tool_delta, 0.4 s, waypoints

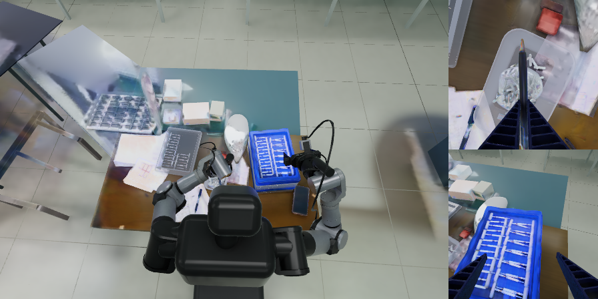R 320 1063 542, -20 57 80, 97 0 24, 103. L -52 1292 520, -6 96 27, 98 1 20, 11. Camera 1381, -1 89 46, 100 1 0

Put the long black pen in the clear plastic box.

L498501506500500500489
